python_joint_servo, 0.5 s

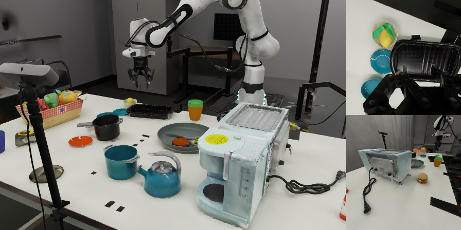R joints -28 25 -30 -108 13 129 -82, 351 -511 147, -5 0 -100, -33 94 1, 56. Camera 1616 296 555, -84 -41 -36, -44 90 0
arm.servo_j([-0.481, 0.429, -0.517, -1.893, 0.219, 2.252, -1.425])
arm.gripper.move(0.056)

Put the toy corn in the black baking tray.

arm.servo_j([-0.554, 0.517, -0.488, -1.772, 0.265, 2.201, -1.503])
